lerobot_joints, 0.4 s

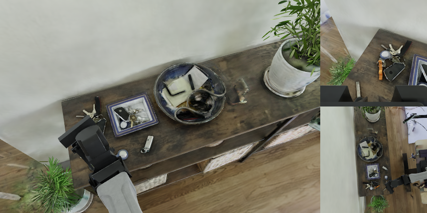R joints 14 99 61 -1 -9 -9, 436 127 79, 71 33 -62, 44 -90 2, 20. Camera 152 3 757, 47 -16 -87, -32 -95 0
{"j1.pos": 13.7, "j2.pos": 98.9, "j3.pos": 61.3, "j4.pos": -1.1, "j5.pos": -9.0, "j6.pos": -8.7, "grip.pos": 28}

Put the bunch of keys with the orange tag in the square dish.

{"j1.pos": 11.7, "j2.pos": 103.3, "j3.pos": 66.0, "j4.pos": -5.5, "j5.pos": -9.1, "j6.pos": -8.3, "grip.pos": 28}
